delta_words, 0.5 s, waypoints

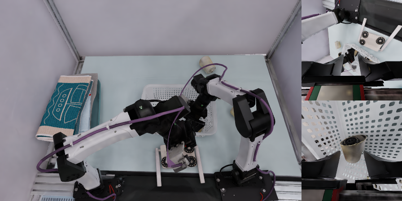R 160 908 435, -39 88 -26, 21 36 91, 81. L 86 689 276, 58 80 -17, -81 54 -22, 52. Camera 959, -5 84 53, 100 6 0

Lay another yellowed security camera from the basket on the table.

R left 4 down 14 near 5 tipaway 1 close 5 L up 1 near 1 tipleft 1 open 1
